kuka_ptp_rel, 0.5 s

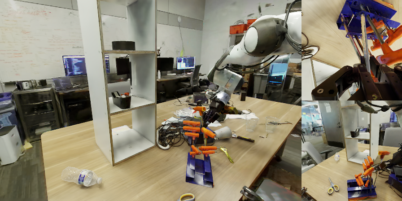R joints -31 42 -11 -90 40 96 -118, 526 -254 207, 1 69 -72, -86 37 34, 11. Camera 80 429 587, 78 -55 -29, -58 -82 -1

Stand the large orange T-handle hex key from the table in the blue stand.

PTP_REL {A1 0.11, A2 -0.24, A3 -0.14, A4 -0.91, A5 0.20, A6 0.63, A7 -0.66}
GRIP(0.0)
